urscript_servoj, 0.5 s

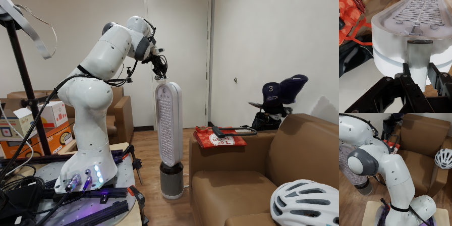R joints 34 44 44 -60 -50 95 40, 462 606 396, 34 -10 -94, -49 83 -26, 31. Camera 115 -637 517, 28 91 -30, 95 -31 -4
servoj([0.5984, 0.7648, 0.7665, -1.0488, -0.8684, 1.6620, 0.7067])
rq_move(165)

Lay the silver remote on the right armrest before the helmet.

servoj([0.5645, 0.7283, 0.7742, -1.1106, -0.8562, 1.6838, 0.7282])
rq_move(255)
